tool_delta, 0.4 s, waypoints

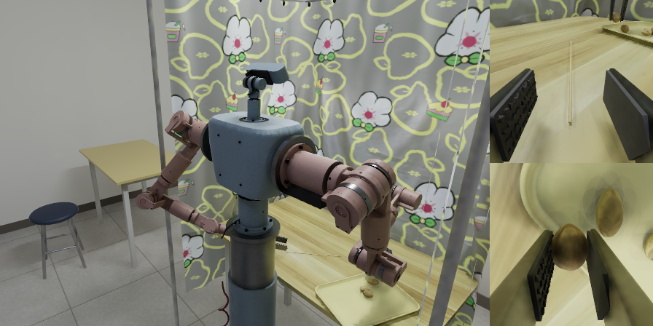R 479 785 1047, -9 100 3, -30 0 -95, 22. L 170 792 1221, 97 18 -14, -14 -1 -99, 49. Camera 834, 0 33 95, 100 0 0

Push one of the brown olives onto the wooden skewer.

R502502501500500500497 L491503513500500501501
